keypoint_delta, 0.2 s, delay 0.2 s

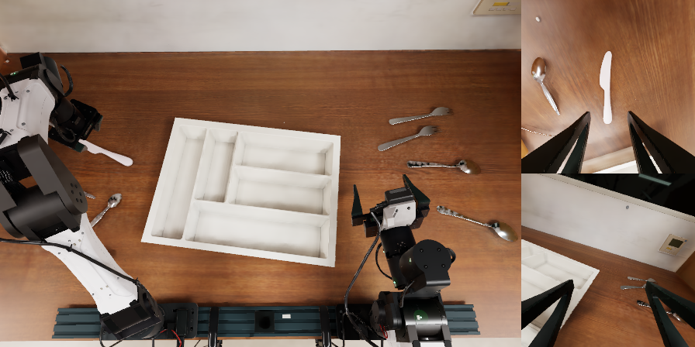R 235 633 251, -11 9 99, 96 -25 13, 94. L -421 726 416, -5 99 13, 40 -10 91, 52. Camera 813, 0 91 40, 100 0 0

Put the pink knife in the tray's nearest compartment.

R500500500 L497554510510508473514497480
